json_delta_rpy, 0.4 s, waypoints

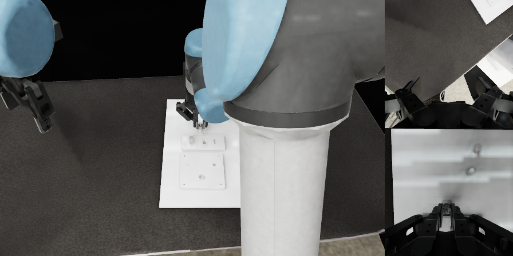R 550 -64 47, 17 -1 -98, -7 -100 0, 12. L 326 254 311, 1 2 -100, -66 -75 -2, 85. Camera -117 6 717, 69 -5 -72, -7 -100 0

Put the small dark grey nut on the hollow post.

{"right": {"position": {"x": 3.2, "y": -0.1, "z": -0.8}, "rotation": {"roll": 0.7, "pitch": 8.2, "yaw": 0.0}, "grip": 0.00}}
